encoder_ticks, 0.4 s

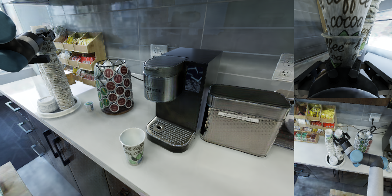R joints -184 -107 109 -22 43 15, 480 284 421, 68 69 24, -71 70 0, 62. Camera 169 -544 457, 71 52 -48, 58 -81 -3
-44,830,3284,1795,2535,2223,62

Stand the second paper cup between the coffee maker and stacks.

-43,830,3225,1853,2536,2222,62
